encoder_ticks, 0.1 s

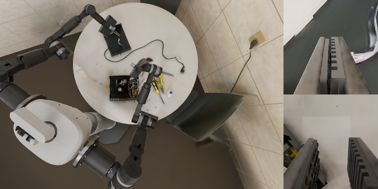R joints -56 100 78 -77 21 105 -68, 546 -48 97, 0 38 -92, 100 -1 0, 19. L joints -134 -88 106 -46 -58 75 83, 706 238 49, 11 -72 -69, -99 -9 -7, 1. Camera 298 -293 1338, 10 7 -99, 58 -81 0
1406,3186,2935,1168,2283,3240,1275,19,523,1046,3256,1526,1389,2904,2992,1

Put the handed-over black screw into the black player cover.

1406,3186,2935,1168,2283,3240,1275,18,492,1038,3179,1583,1451,2961,3015,0
